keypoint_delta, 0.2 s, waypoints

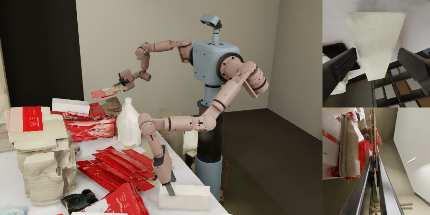R -332 670 2303, -49 6 -87, -25 -97 7, 3. L 51 841 1264, 32 94 13, 8 -17 98, 82. Camera 941, 0 34 94, 100 0 0

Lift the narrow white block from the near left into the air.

R500500500499496500501504500 L502507504500501499500500499
